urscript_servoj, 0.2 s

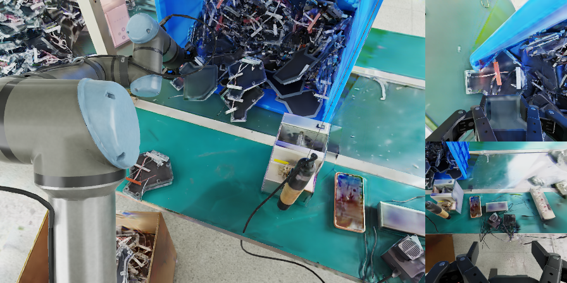R joints -72 -54 -111 -78 83 15, 373 -363 420, 49 0 -87, 1 -100 0, 88. L joints -71 -137 -74 -28 75 -43, 886 397 88, 58 -7 -81, 68 -51 52, 56. Camera 157 10 768, 55 22 -80, 36 -93 -1
servoj([-1.2642, -0.9368, -1.9420, -1.3637, 1.4449, 0.2569]) # right
rq_move(0) # right
servoj([-1.2391, -2.3913, -1.2893, -0.4928, 1.3097, -0.7515]) # left
rq_move(91) # left

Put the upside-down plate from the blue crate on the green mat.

servoj([-1.2490, -2.3596, -1.3600, -0.4032, 1.3302, -0.7408]) # left
rq_move(152) # left
